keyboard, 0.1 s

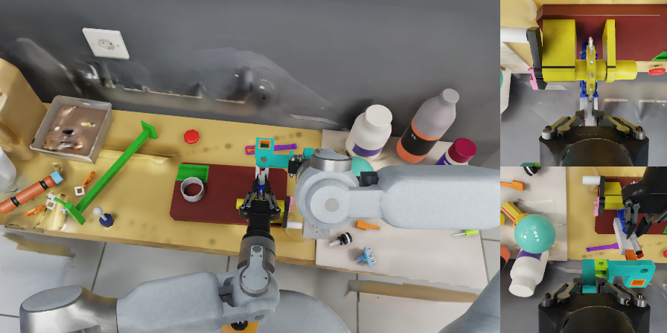R 125 746 409, 5 77 64, -100 1 8, 20. L 28 857 416, 6 27 96, -100 -1 7, 16. Camera 991, 0 89 46, 100 0 0

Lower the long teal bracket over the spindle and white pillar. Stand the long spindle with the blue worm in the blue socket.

R> x20 L> x16
